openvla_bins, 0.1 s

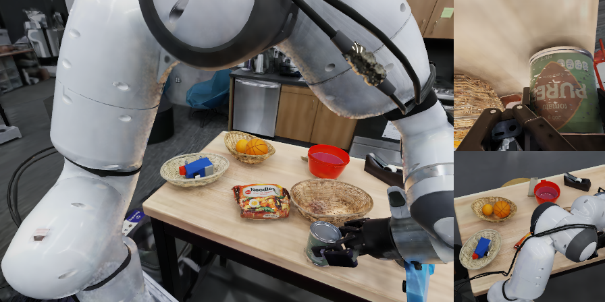R 221 214 548, -57 35 74, -68 30 -67, 68. Camera 497, 2 -87 -49

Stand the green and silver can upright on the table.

128 128 128 127 128 128 79
